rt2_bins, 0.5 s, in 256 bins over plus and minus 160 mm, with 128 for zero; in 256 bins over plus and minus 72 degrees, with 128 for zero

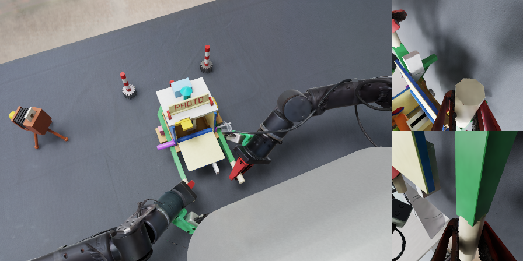R 294 -92 81, -30 69 -65, -9 -70 -70, 14. L 325 33 79, 40 -63 -67, -4 71 -70, 14. Camera 169 79 783, 37 -16 -91, -40 -92 0

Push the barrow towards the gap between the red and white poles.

0 170 166 127 128 127 109 255 190 160 128 127 128 109 255
